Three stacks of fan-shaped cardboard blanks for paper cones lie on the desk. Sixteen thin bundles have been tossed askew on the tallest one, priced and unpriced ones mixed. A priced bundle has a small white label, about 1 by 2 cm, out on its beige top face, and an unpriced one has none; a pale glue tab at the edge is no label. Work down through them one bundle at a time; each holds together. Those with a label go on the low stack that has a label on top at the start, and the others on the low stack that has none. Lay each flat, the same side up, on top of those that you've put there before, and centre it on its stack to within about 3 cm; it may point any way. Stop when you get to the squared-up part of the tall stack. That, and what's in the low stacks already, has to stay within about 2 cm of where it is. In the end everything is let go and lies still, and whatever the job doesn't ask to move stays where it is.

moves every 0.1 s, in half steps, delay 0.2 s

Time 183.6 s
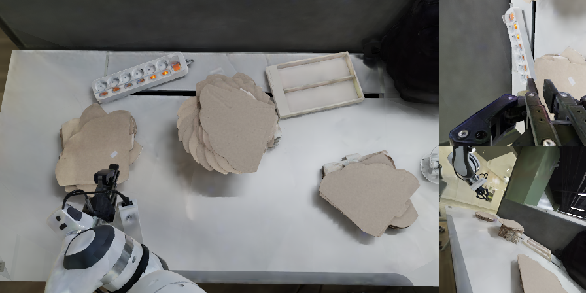C572 R441730310506554584496584446017e519623213

R612428494490516499500
R612428494489516501500
R613432489489516501500
R614432491489516501500
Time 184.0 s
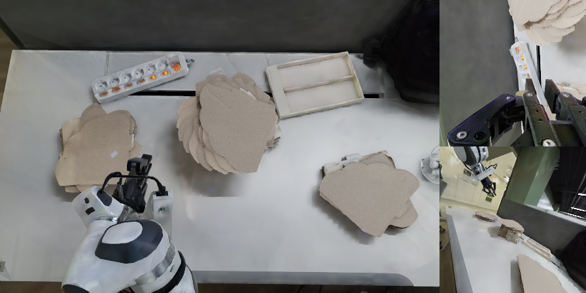C572 R463714311515559579488581442019e533616197

R608440488490514502500
R601446487490514502500
R577462488492510501500
R552476489493506499500
